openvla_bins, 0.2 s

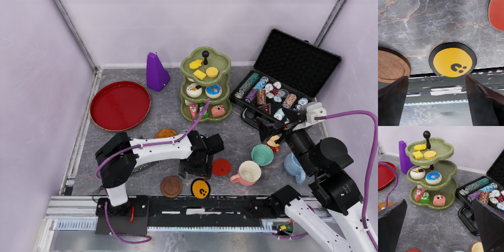R 245 -34 671, -36 -83 43, 93 -31 18, 87. L 24 199 911, 4 44 90, 99 11 -10, 73. Camera 954, -3 -49 -87

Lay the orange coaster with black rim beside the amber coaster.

128 128 128 128 128 128 255 137 141 122 128 121 112 234
